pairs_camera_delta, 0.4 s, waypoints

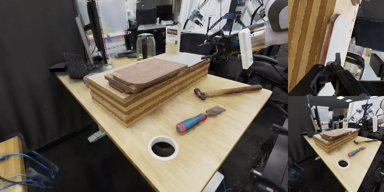R 265 -201 637, -78 8 62, -41 -82 -40, 55. Camera 357, -4 -86 -50

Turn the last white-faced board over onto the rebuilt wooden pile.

position x=+45 y=+40 z=+45 rotation rx=+6.7 ry=+2.4 rz=+23.0 grip=-1
